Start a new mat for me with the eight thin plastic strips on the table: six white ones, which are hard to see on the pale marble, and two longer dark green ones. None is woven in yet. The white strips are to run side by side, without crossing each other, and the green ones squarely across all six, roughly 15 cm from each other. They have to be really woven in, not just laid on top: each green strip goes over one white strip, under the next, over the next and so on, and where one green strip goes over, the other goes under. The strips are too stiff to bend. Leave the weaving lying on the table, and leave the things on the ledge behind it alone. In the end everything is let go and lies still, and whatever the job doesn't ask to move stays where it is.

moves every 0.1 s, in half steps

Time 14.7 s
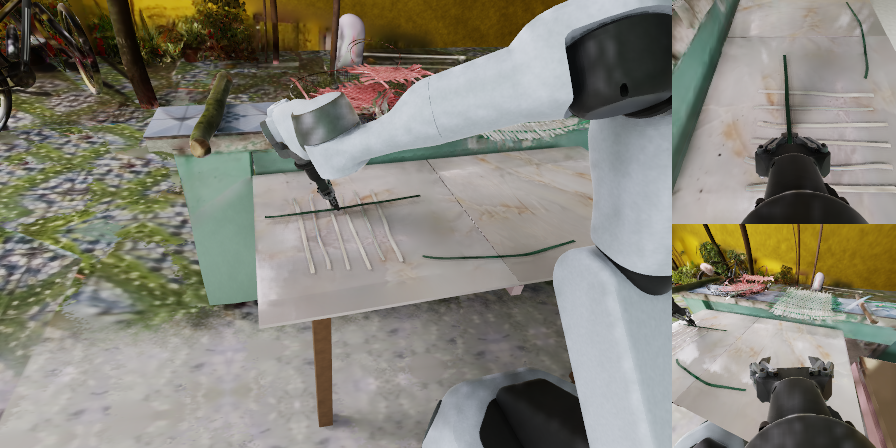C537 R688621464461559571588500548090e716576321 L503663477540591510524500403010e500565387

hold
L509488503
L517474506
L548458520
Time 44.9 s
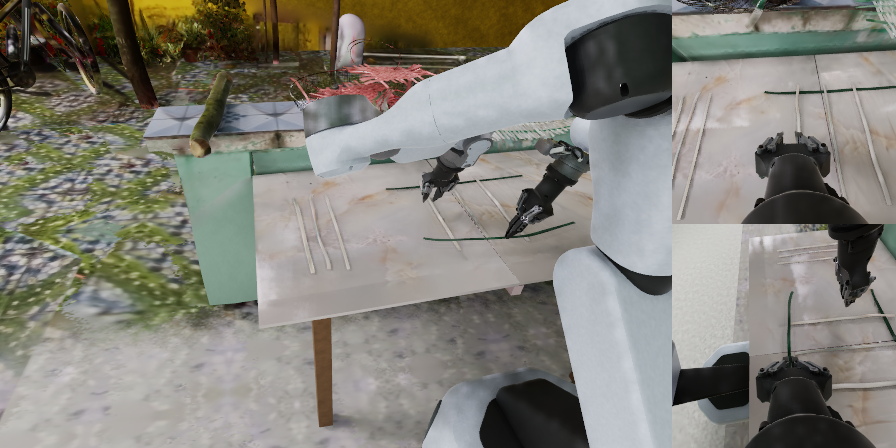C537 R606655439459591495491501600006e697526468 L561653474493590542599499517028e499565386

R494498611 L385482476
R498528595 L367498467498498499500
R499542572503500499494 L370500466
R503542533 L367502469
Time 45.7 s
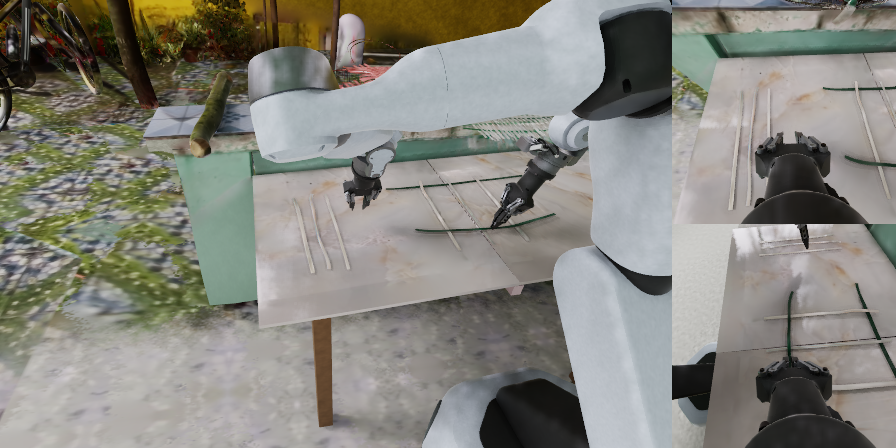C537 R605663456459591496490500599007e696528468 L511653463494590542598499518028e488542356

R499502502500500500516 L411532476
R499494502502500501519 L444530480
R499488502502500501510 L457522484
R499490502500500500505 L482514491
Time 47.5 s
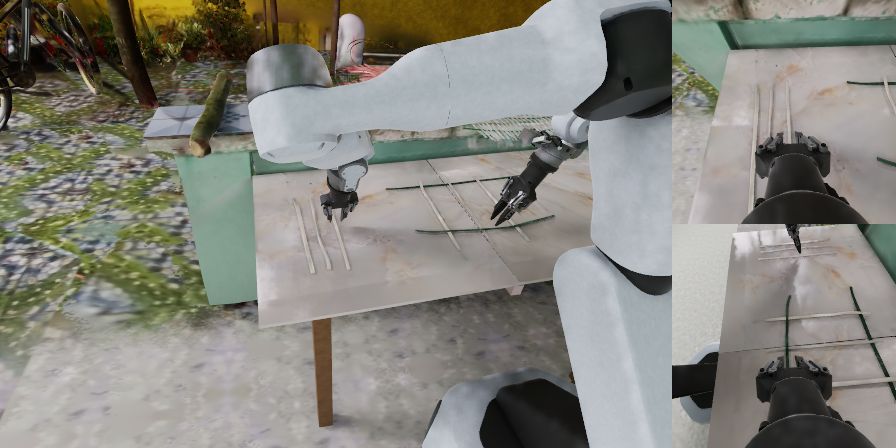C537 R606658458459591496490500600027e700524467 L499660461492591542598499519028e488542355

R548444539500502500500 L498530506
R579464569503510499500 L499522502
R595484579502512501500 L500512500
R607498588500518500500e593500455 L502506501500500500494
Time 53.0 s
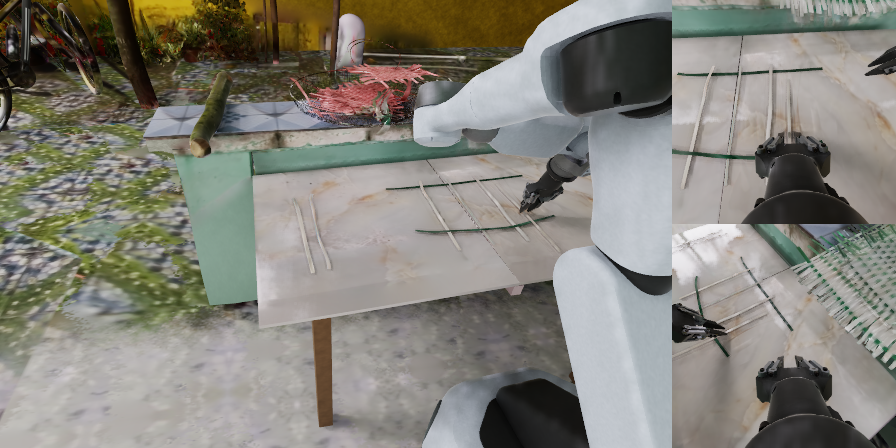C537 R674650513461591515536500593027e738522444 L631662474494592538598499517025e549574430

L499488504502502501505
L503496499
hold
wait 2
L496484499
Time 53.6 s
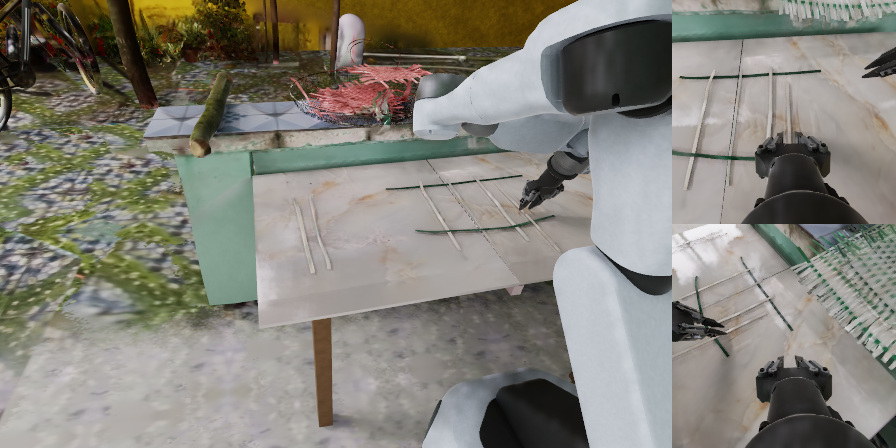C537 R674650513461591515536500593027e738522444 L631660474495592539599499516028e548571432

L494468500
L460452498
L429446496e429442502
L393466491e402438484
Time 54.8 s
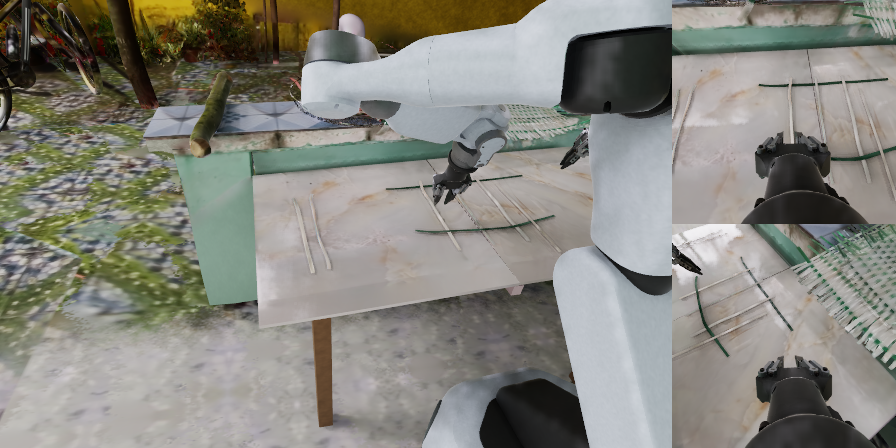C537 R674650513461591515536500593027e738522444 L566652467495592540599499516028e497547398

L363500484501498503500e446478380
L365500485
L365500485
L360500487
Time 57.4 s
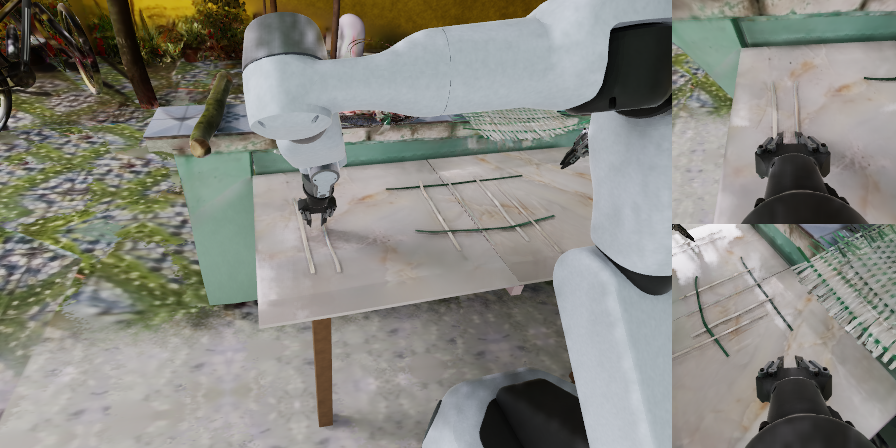C537 R674650513461591515536500593027e738522444 L487662458493591542598499517028e487535356

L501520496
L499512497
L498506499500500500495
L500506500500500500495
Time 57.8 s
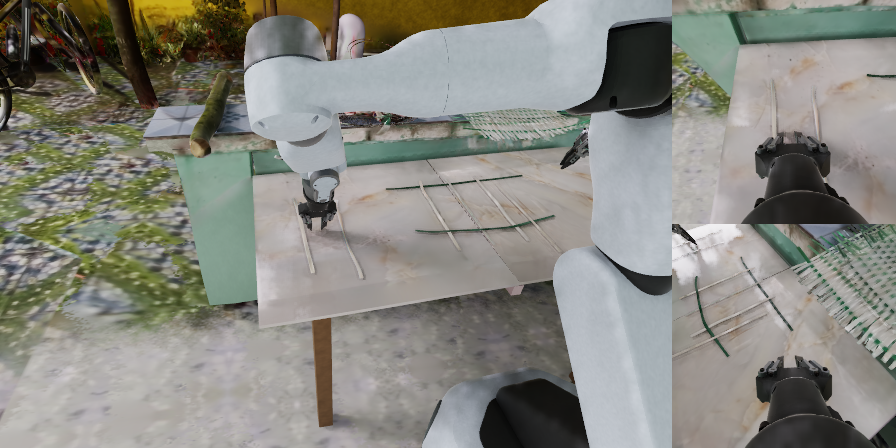C537 R674650513461591515536500593027e738522444 L487664457493591542598499517025e487536357

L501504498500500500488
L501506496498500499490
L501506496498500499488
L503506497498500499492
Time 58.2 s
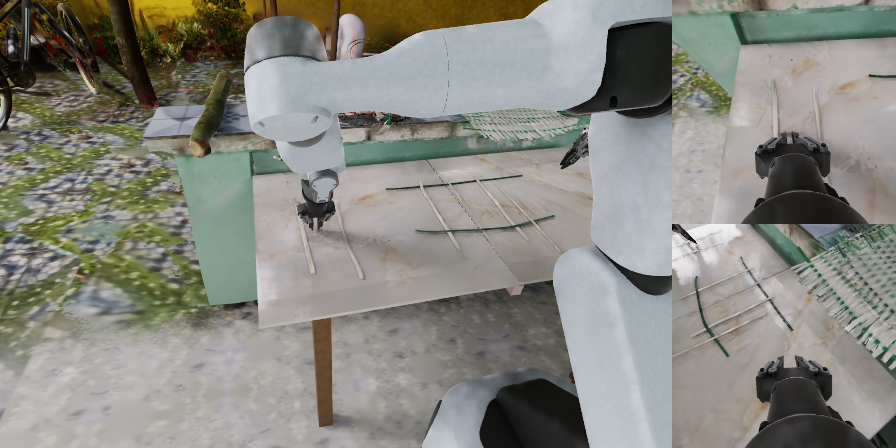C537 R674650513461591515536500593027e738522444 L486664458493591542598500518010e487536357

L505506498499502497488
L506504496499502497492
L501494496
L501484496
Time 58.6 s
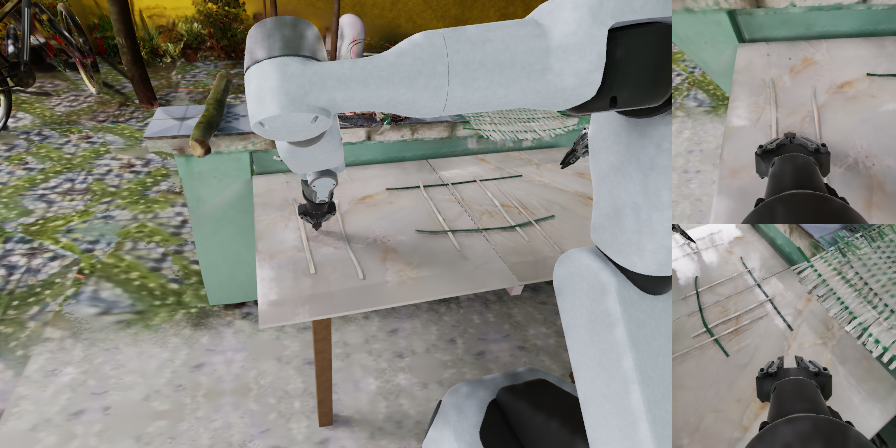C537 R674650513461591515536500593027e738522444 L487664457494591541599499517000e487536357

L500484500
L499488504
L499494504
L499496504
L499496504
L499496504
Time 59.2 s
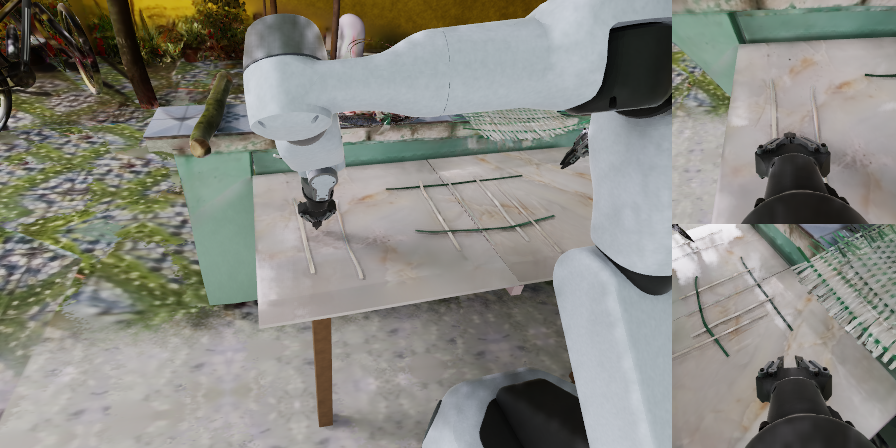C537 R674650513461591515536500593027e738522444 L487663457494591541599499517000e487535356

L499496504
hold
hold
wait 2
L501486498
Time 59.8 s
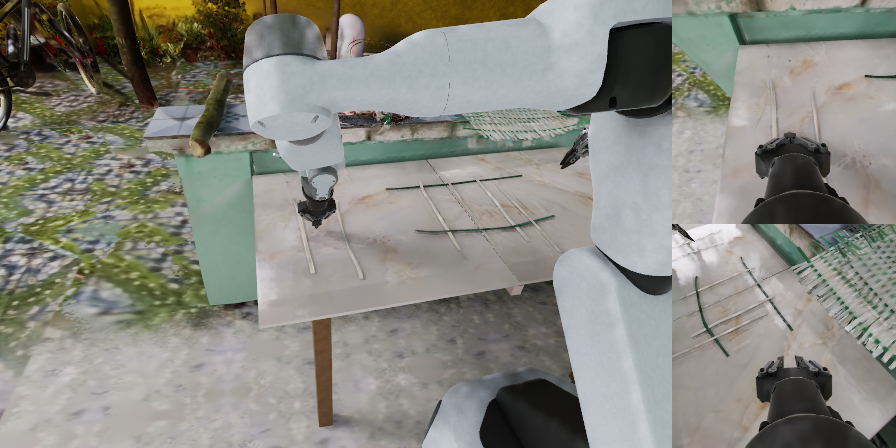C537 R674650513461591515536500593027e738522444 L487662457494591541599499517000e487535356

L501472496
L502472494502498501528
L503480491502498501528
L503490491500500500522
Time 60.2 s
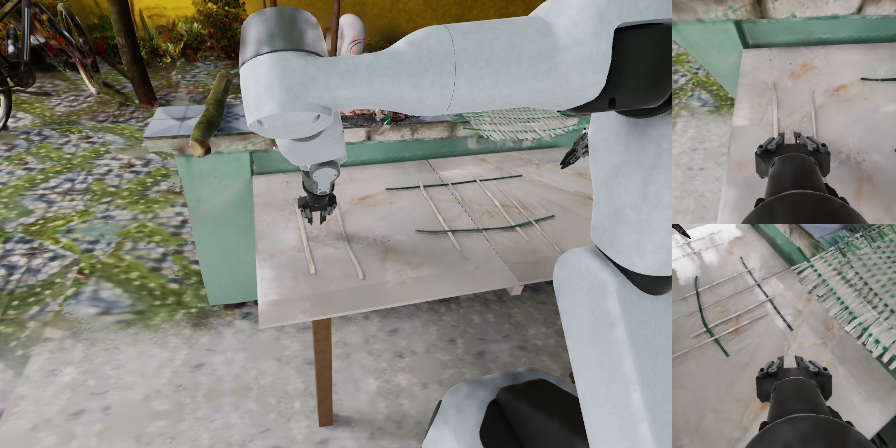C537 R674650513461591515536500593027e738522444 L487658455493591541598499518025e487533352

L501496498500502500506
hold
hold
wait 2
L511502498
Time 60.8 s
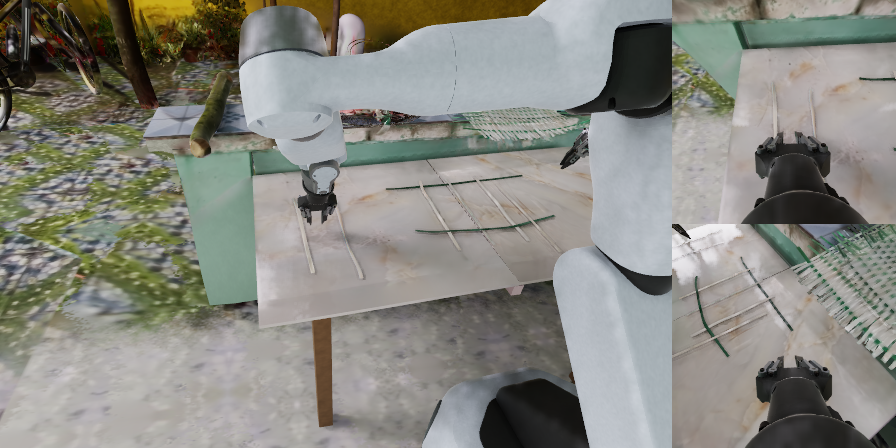C537 R674650513461591515536500593027e738522444 L487657455493591542599499517028e487533352

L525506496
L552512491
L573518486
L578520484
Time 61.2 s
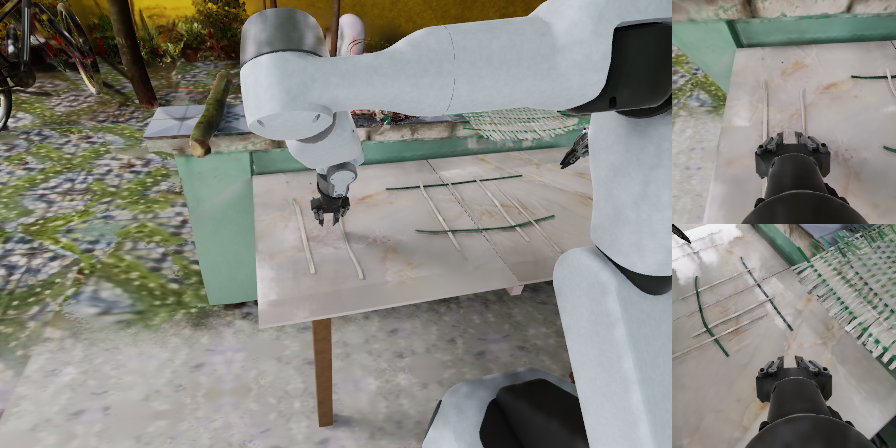C537 R674650513461591515536500593027e738522444 L496659454493590542598500518028e487533353

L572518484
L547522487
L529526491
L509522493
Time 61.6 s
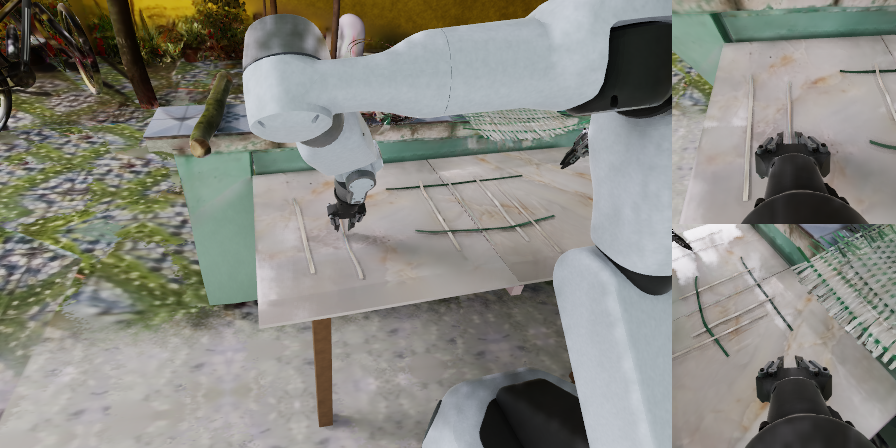C537 R674650513461591515536500593027e738522444 L504662453494591542599499517028e487535355

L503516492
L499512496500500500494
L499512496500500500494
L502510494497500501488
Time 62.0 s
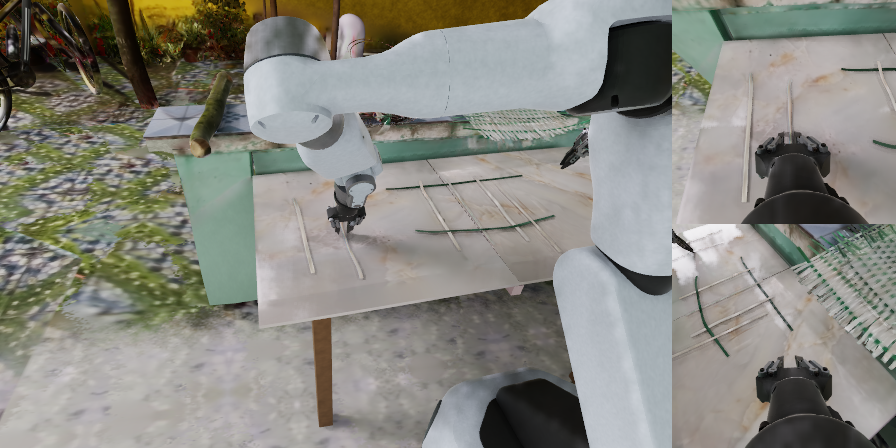C537 R674650513461591515536500593027e738522444 L504664453493590542599499517022e487536356

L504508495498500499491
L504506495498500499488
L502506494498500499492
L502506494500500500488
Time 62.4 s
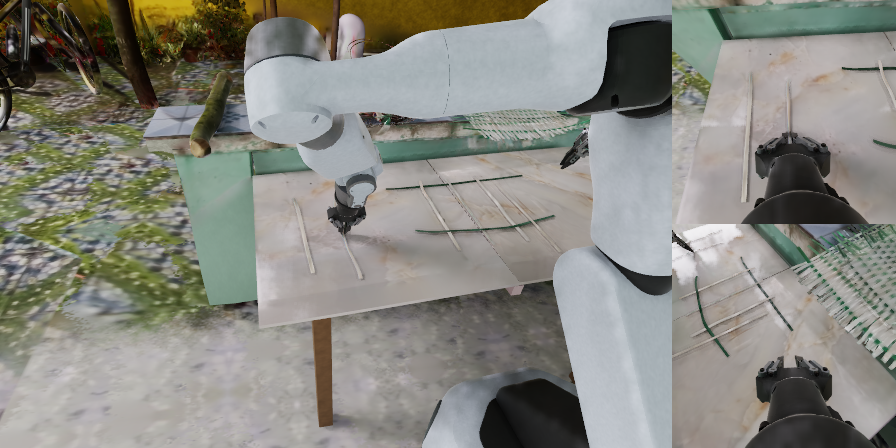C537 R674650513461591515536500593027e738522444 L504664453493590542599499517007e487536356

L501506496500500500493
L502496494498500499495
L502484494498500499495
L501486498500500500495
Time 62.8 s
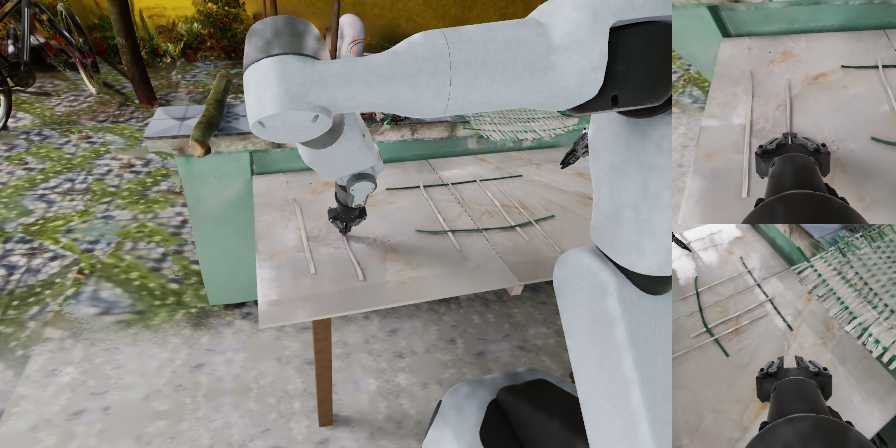C537 R674650513461591515536500593027e738522444 L505664452494591541599499517006e487535355

L500490506
L500494506
L500494506
L497494508
L497494508
L498496506
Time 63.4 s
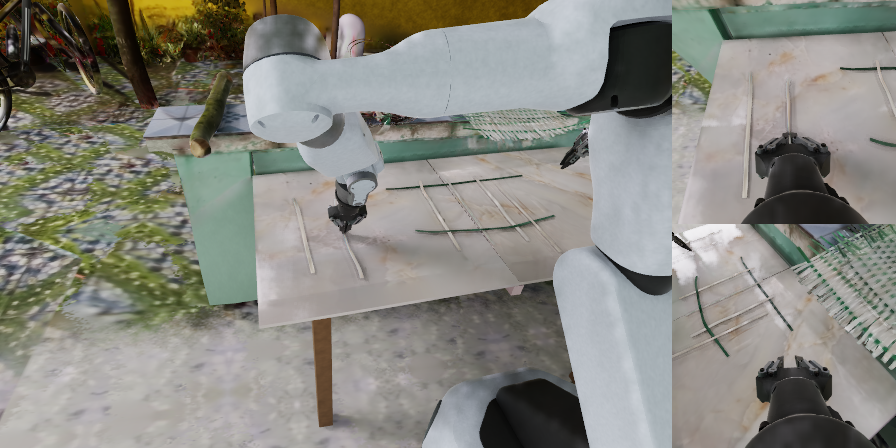C537 R674650513461591515536500593027e738522444 L505663452494591541599499517006e487535355

hold
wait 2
L508486501
L516474502
L550460510
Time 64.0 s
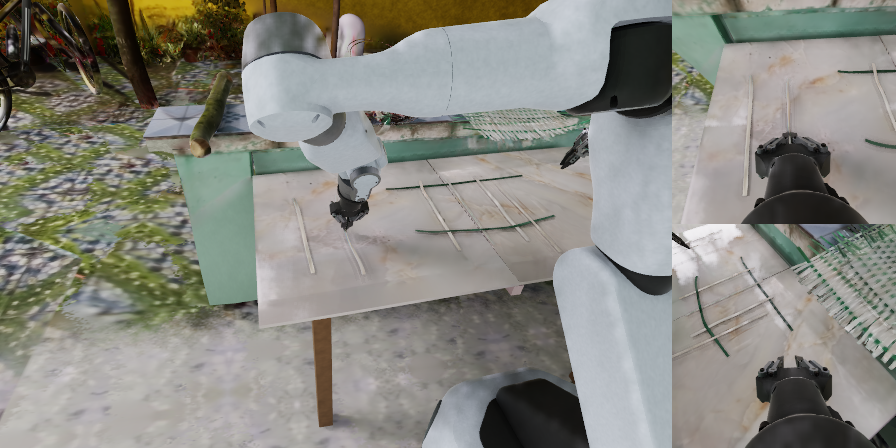C537 R674650513461591515536500593027e738522444 L506659453493591541598500518006e487535355

L574452514
L611466521
L630484524
L643496522497504497495
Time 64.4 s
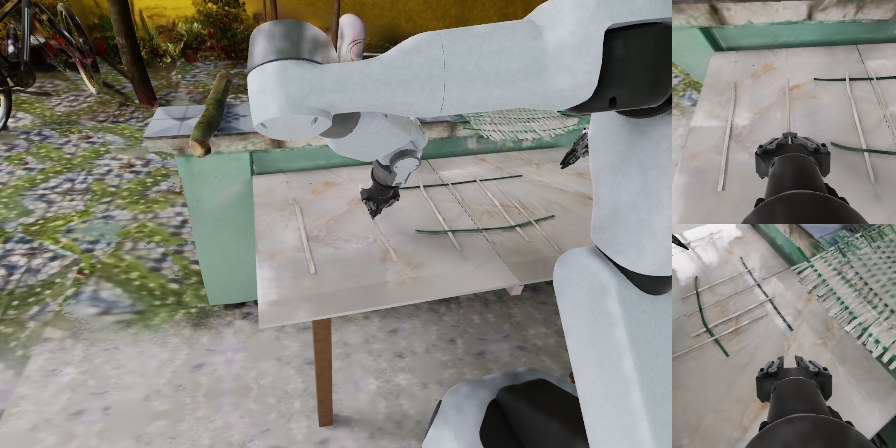C537 R674650513461591515536500593027e738522444 L527654457492591541598500518006e487539362

L640500519
L637500520e521572576
L637502516e530582575
L639504516
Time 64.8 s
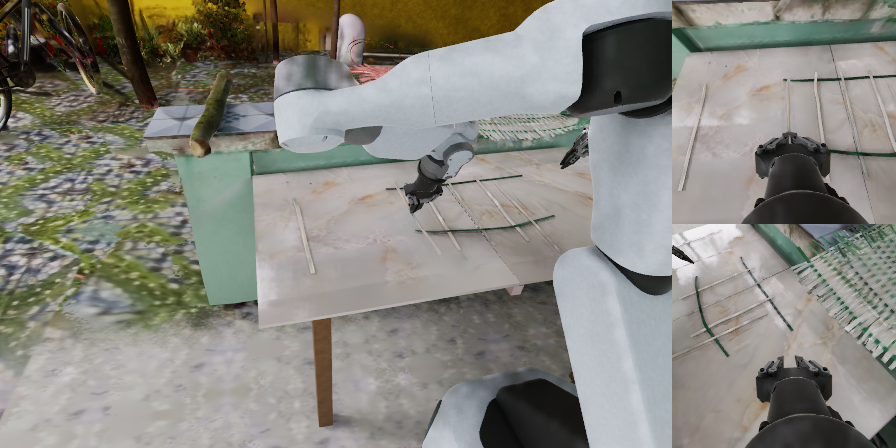C537 R674650513461591515536500593027e738522444 L553653461492591541598501518006e492552380

L638502518497504497495
L634502519
L630502522e573576586
L631504520e581574581
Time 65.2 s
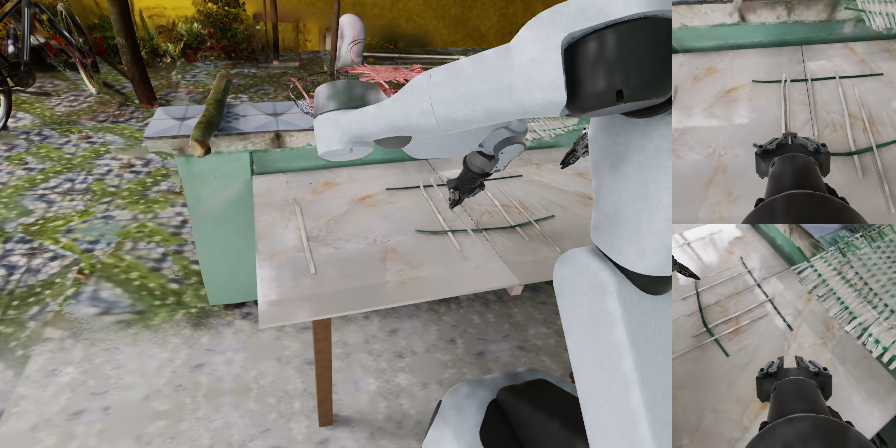C537 R674650513461591515536500593027e738522444 L580653466493591540599500516006e505565399

L632504518
L617510519
L603516516
L573532509
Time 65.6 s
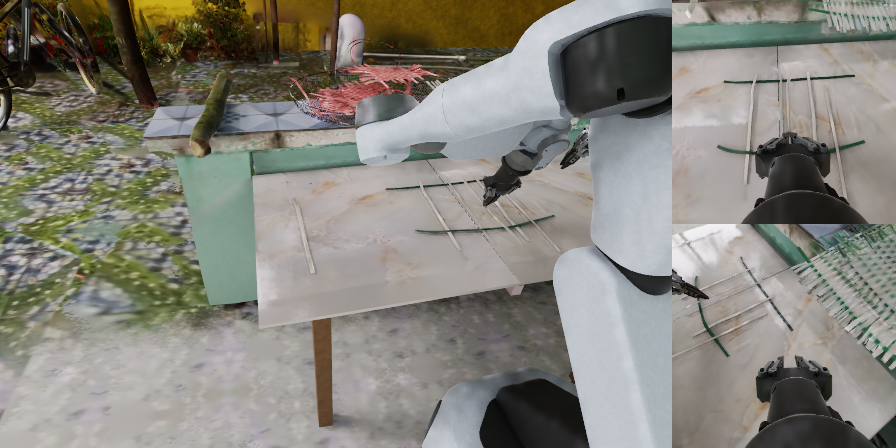C537 R674650513461591515536500593027e738522444 L602655470494591540599499516006e521575412

L554544505e548510537
L526544499e528496529
L510532502
L503522499
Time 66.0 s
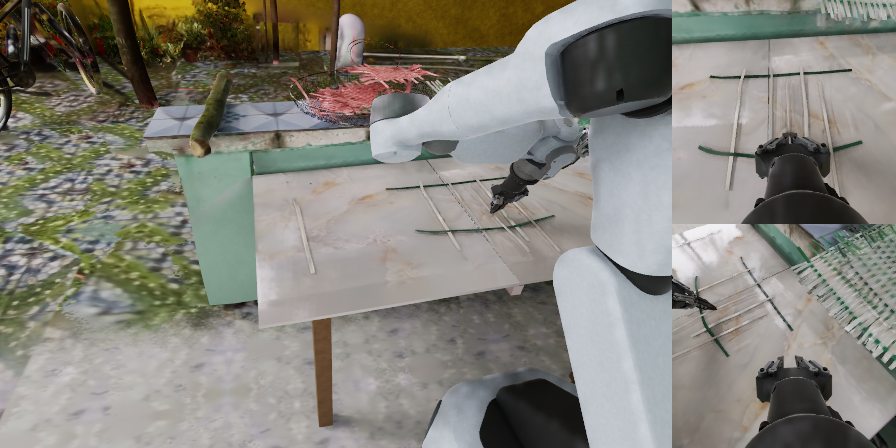C537 R674650513461591515536500593027e738522444 L607661471494592540599499517006e527575417

L503514497
L504508495498500499517e501478520
L502504494498500499517e502470524
L499494502499502502520
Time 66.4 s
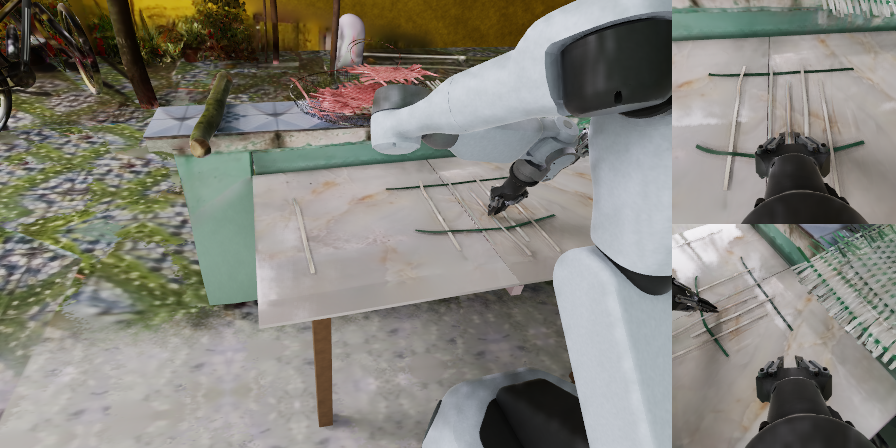C537 R674650513461591515536500593027e738522444 L607662470494592539599499517021e527573420

L501490498500502500510
L503492497500502500505
L501498496e500486511
Le503488510
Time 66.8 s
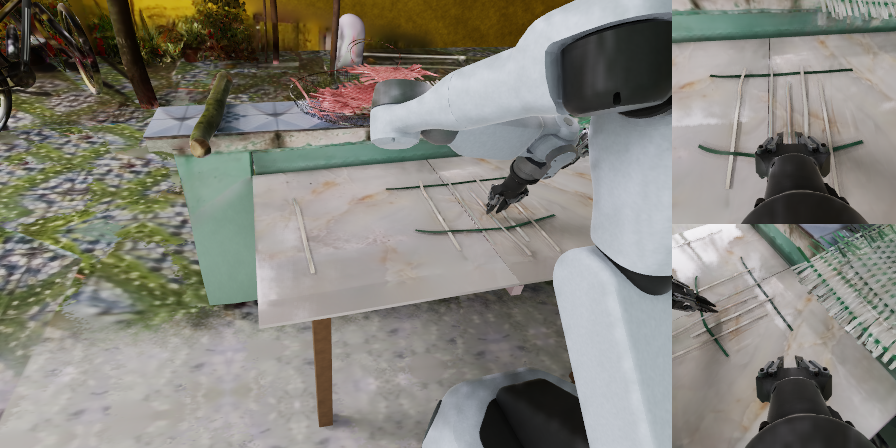C537 R674650513461591515536500593027e738522444 L607661470494592539599499517028e527571421

hold
L503502497
L503502497
L503502497
L501502496
hold
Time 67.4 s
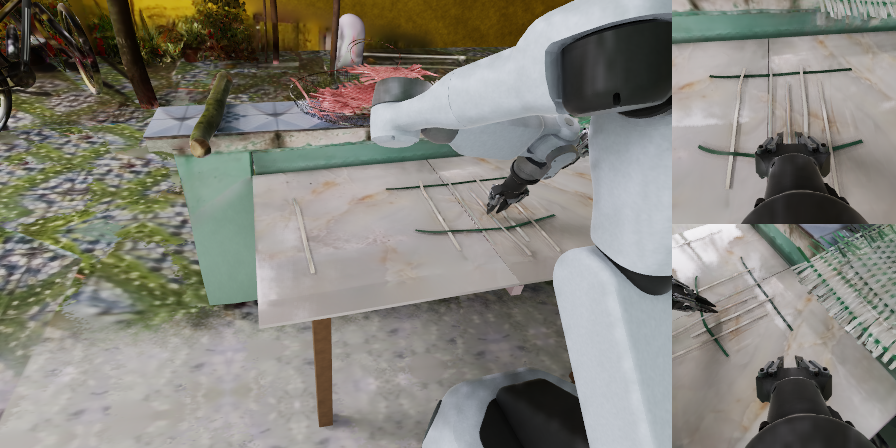C537 R674650513461591515536500593027e738522444 L608661470494592539599500516028e527570421

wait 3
L496484499
L494468500
L460450500
L429444498e433438480
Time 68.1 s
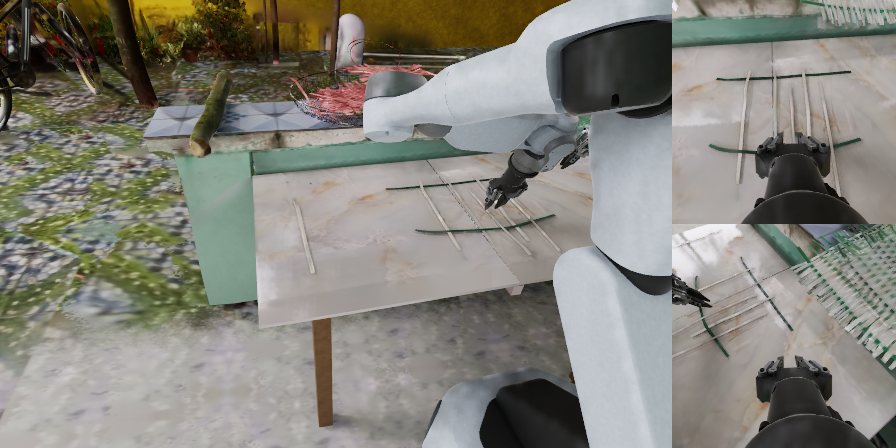C537 R674650513461591515536500593027e738522444 L602655469494592538599499516028e521566419

L392464493e411434453
L376484491
L362498482499496502500
L364498483
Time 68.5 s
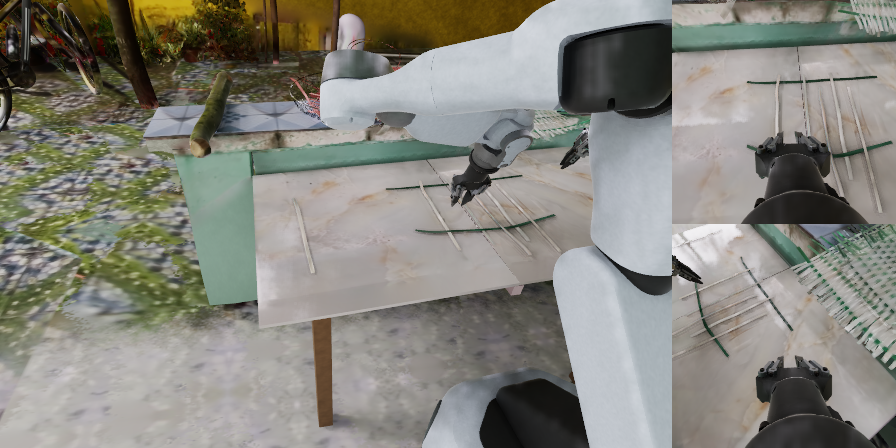C537 R674650513461591515536500593027e738522444 L577652466494592539599499517028e503554404

L366498483
L364498483502498501500e437466379
L363498484502496501500e449470377
L364500483502494501500
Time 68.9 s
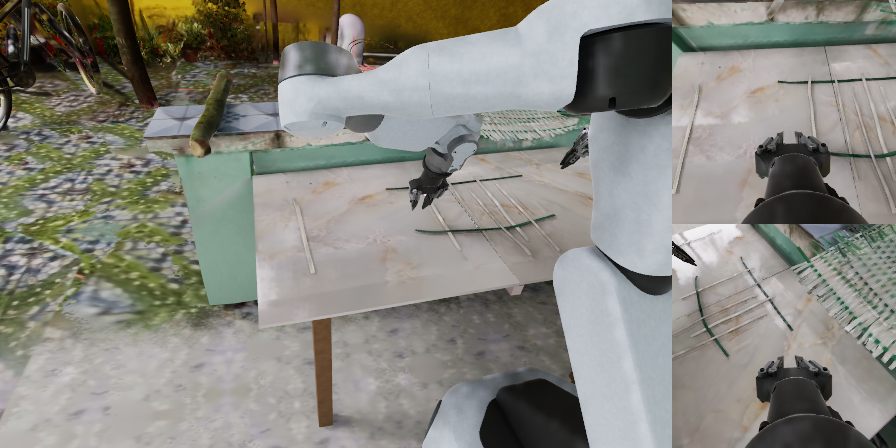C537 R674650513461591515536500593027e738522444 L551652463494592539598499518028e491546381

L362498486502494501500
L359498485
L356498486501496503500
L354500485501494503500e493472419
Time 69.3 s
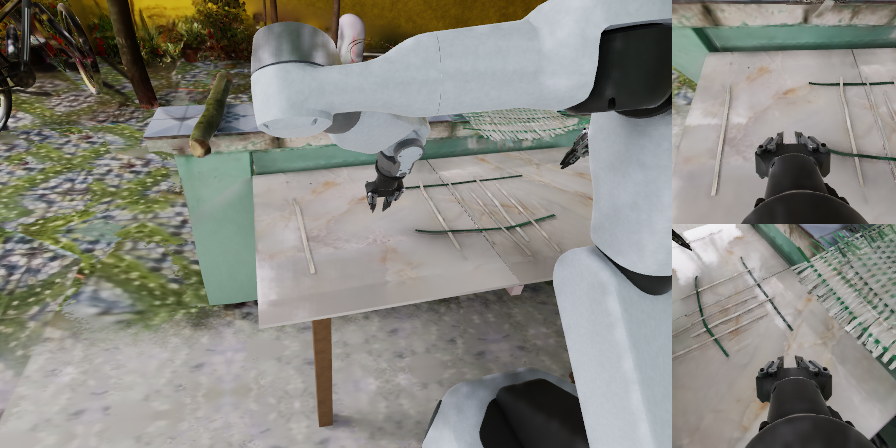C537 R674650513461591515536500593027e738522444 L524652460494591540598498519028e487538362

L355500484501494503500e499478427
L354498485501494503500
L357504484501494503500
L356510486501494503500
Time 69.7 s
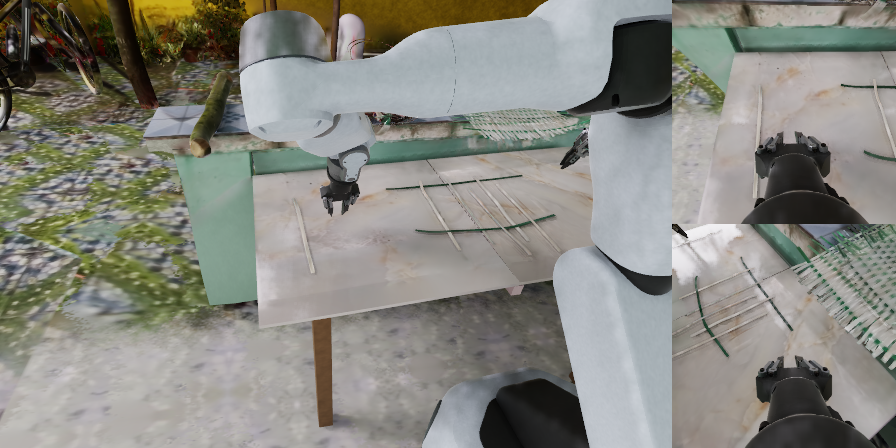C537 R674650513461591515536500593027e738522444 L497652457493591541598498521028e487533352

L378520485
L397528486
L432526488
L452520491
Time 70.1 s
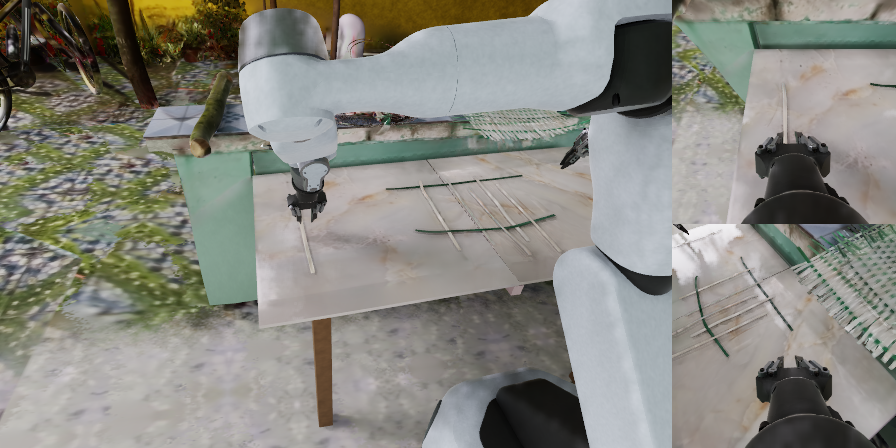C537 R674650513461591515536500593027e738522444 L480656455492591541597499523028e487533350

L478512496
L488506498
L498502499
L498500499
hold
L497512503
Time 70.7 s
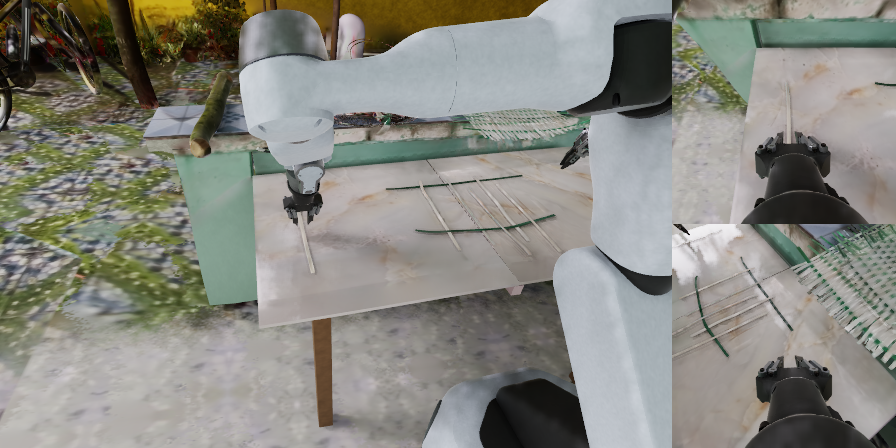C537 R674650513461591515536500593027e738522444 L478658455492591541597499523028e487534351

L495522509
L495530507501500503500
L494530504
L497522497
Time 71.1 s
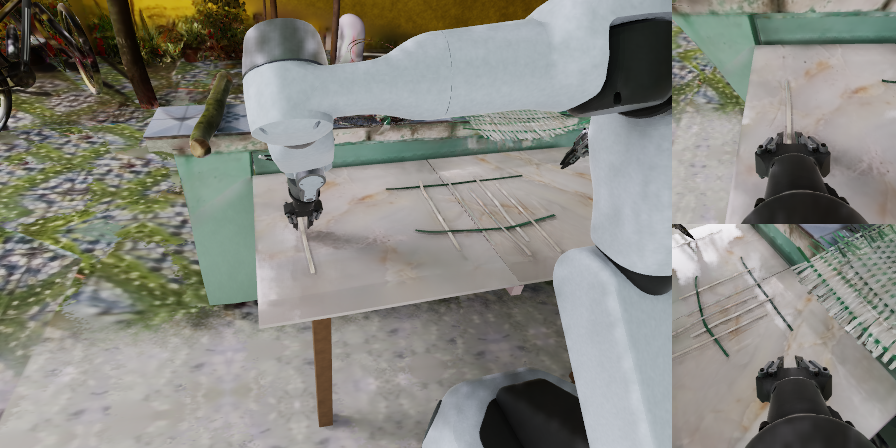C537 R674650513461591515536500593027e738522444 L478663456491591541597500523028e487536354

L496512499
L498506499500500500494
L500506500500500500494
L498504499500500500488
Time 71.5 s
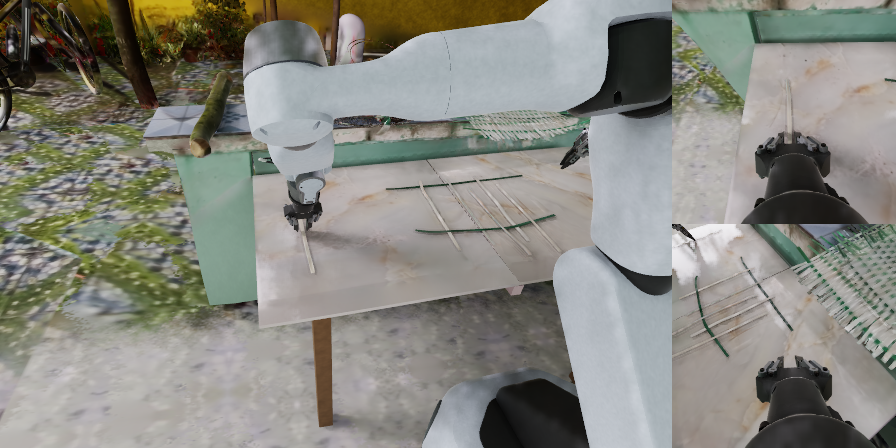C537 R674650513461591515536500593027e738522444 L477664456491590542597500523022e487536355

L498504499498500499491
L501506498498500499488
L503506499500500500492
L504504499500500500488
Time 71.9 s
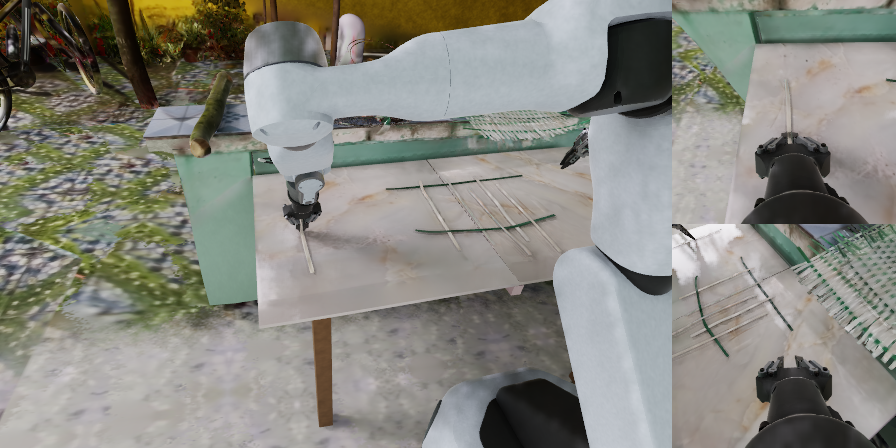C537 R674650513461591515536500593027e738522444 L477664457490590542597500523010e487536355

L503506497498500499491
L503496497498500499491
L503484497498500499491
L503486499
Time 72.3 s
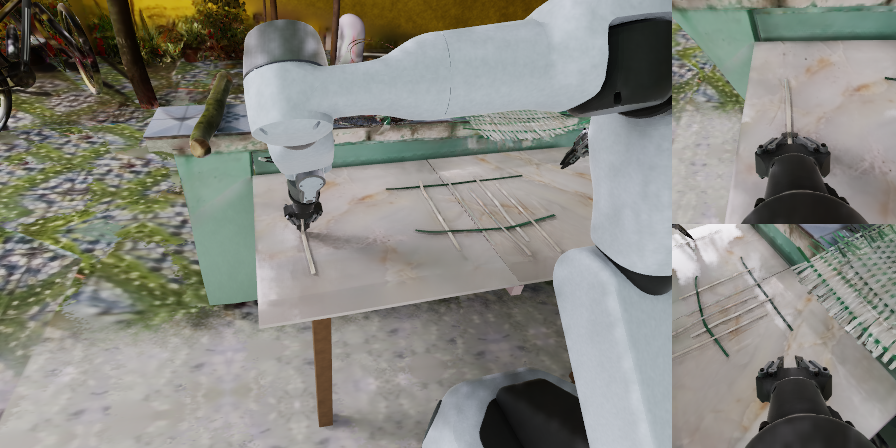C537 R674650513461591515536500593027e738522444 L477664456491591540597500523010e487536355

L499490504
L499496504
L497496503
L497496503
L497496503
L497496503
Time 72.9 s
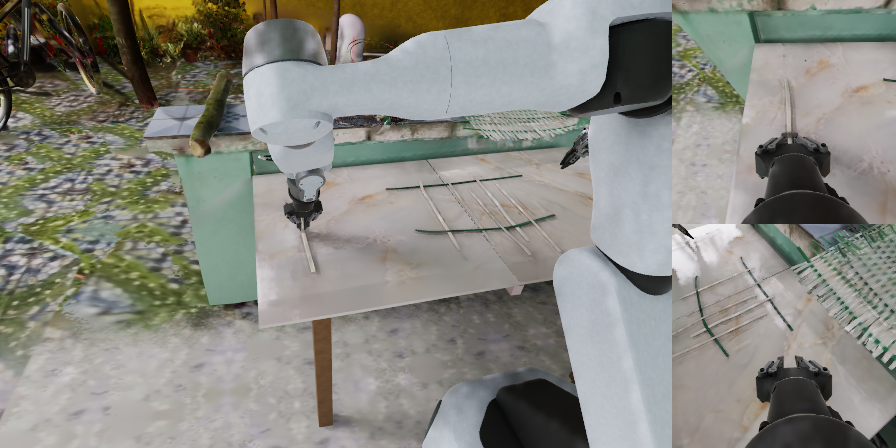C537 R674650513461591515536500593027e738522444 L477663456491591541597500523010e487536354

hold
hold
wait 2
L508488501
L519474500
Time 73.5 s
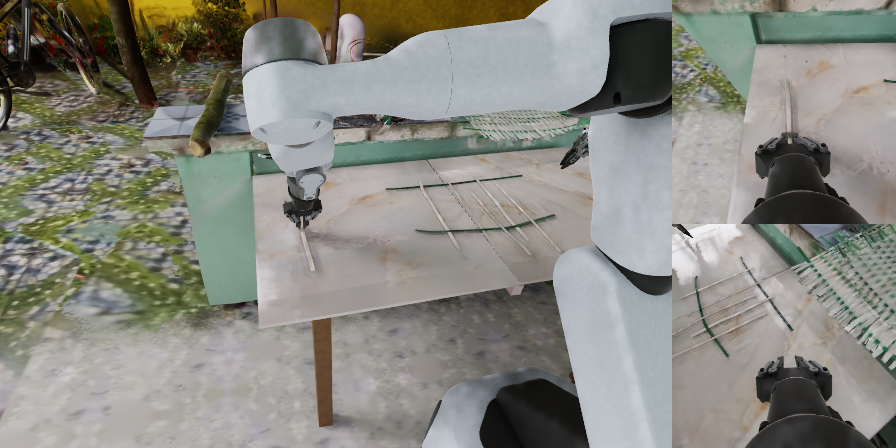C537 R674650513461591515536500593027e738522444 L477661456490591541597500524010e487535354

L555458507
L581452510
L618466515501506498491
L635484515501506498491
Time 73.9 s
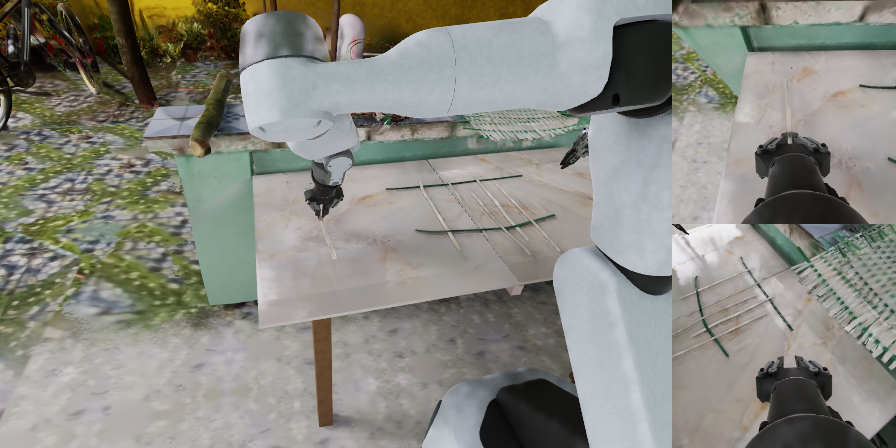C537 R674650513461591515536500593027e738522444 L493654457489591540597501524010e487534353

L648496515499506496491
L646500513499506496491
L645502512499506497491
L645502510499506497491e507554551
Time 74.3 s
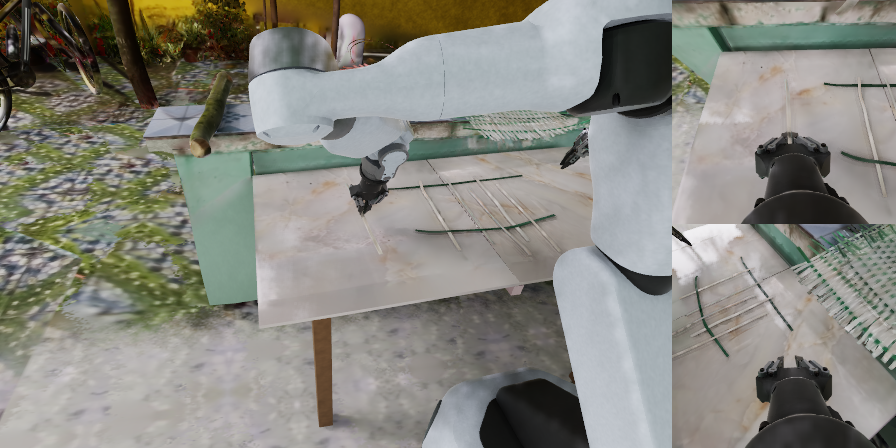C537 R674650513461591515536500593027e738522444 L520653460490591540598501522009e488540362

L645502512499506497491e512562555
L643502509499506497491
L645500512499506497491
L643500509499506496491
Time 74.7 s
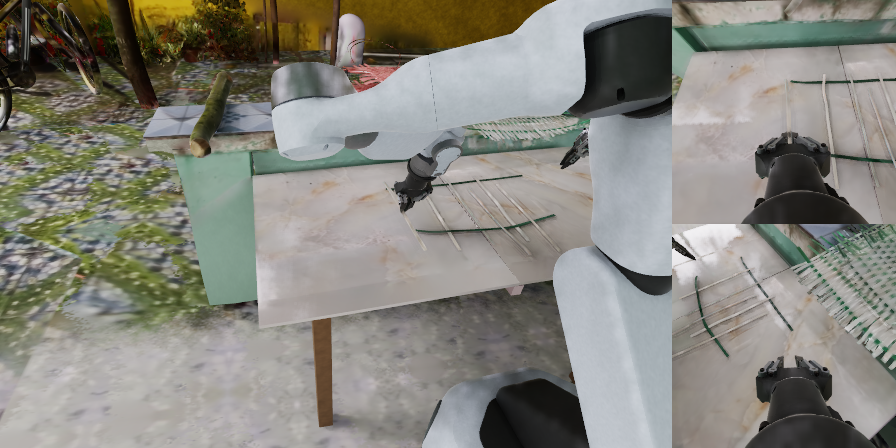C537 R674650513461591515536500593027e738522444 L547653463492592539598501519009e492553376

L641500511499506496491
L637502509e554586573
L627508508e561586567
L615516506
